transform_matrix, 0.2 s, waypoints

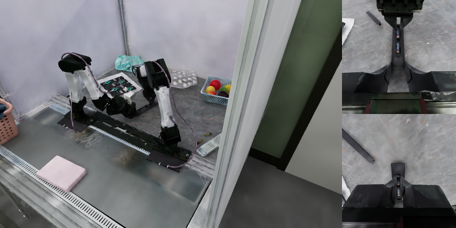R 303 -21 35, 44 -16 -89, -37 -93 -2, 9. L 177 27 20, 87 -32 -38, -35 -94 -1, 44. Camera -712 -644 902, 70 33 -64, 43 -90 0
right matrix: 0.820 -0.370 0.436 0.303 -0.335 -0.929 -0.157 -0.021 0.464 -0.017 -0.886 0.035; gripper: 0.009
left matrix: 0.352 -0.348 0.869 0.177 -0.136 -0.937 -0.320 0.027 0.926 -0.005 -0.377 0.020; gripper: 0.044

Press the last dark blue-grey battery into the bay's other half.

right matrix: 0.835 -0.348 0.426 0.293 -0.308 -0.937 -0.162 -0.018 0.456 0.004 -0.890 0.034; gripper: 0.000
left matrix: 0.352 -0.348 0.869 0.177 -0.137 -0.937 -0.320 0.027 0.926 -0.006 -0.378 0.020; gripper: 0.000
